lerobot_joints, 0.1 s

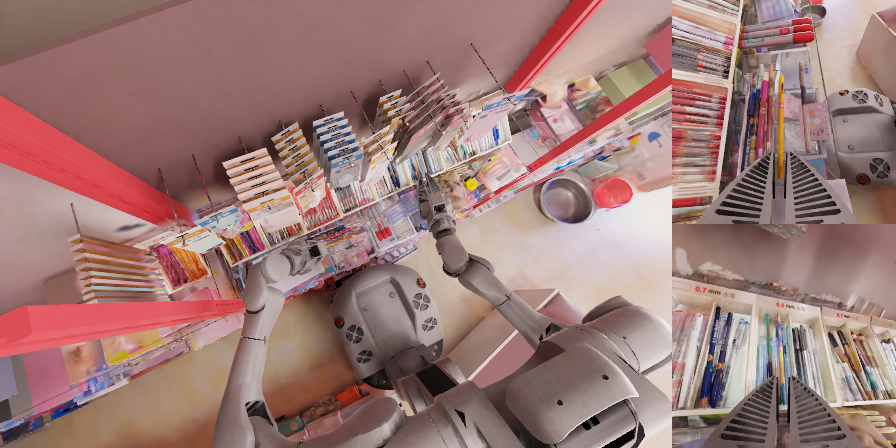R joints -80 -12 -18 -127 3 -33 -38, 492 -241 320, 87 -30 -39, -21 -94 26, 12. L joints 42 69 29 -114 -5 19 -59, 420 185 270, 13 -47 -87, -99 2 -16, 13. Camera 251 209 1310, 21 -10 -97, -41 -91 0
{"right_j1.pos": -79.8, "right_j2.pos": -11.9, "right_j3.pos": -18.5, "right_j4.pos": -127.1, "right_j5.pos": 3.3, "right_j6.pos": -32.9, "right_j7.pos": -38.4, "right_grip.pos": 10, "left_j1.pos": 41.9, "left_j2.pos": 68.6, "left_j3.pos": 28.9, "left_j4.pos": -114.0, "left_j5.pos": -5.4, "left_j6.pos": 18.9, "left_j7.pos": -58.7, "left_grip.pos": 11}

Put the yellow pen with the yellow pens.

{"right_j1.pos": -80.5, "right_j2.pos": -11.9, "right_j3.pos": -18.9, "right_j4.pos": -128.2, "right_j5.pos": 3.1, "right_j6.pos": -33.5, "right_j7.pos": -38.8, "right_grip.pos": 9, "left_j1.pos": 41.9, "left_j2.pos": 68.5, "left_j3.pos": 29.0, "left_j4.pos": -113.7, "left_j5.pos": -5.1, "left_j6.pos": 18.5, "left_j7.pos": -58.8, "left_grip.pos": 10}
